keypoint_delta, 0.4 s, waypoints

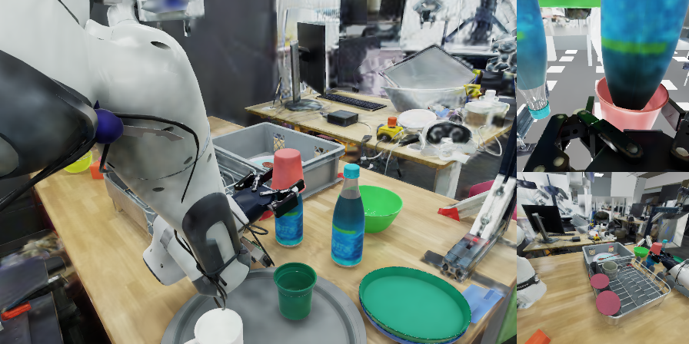R 48 341 694, 75 -20 63, -65 0 76, 86. Camera 515, -2 42 91, 100 6 0

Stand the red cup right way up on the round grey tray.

R503503504466498537538498455
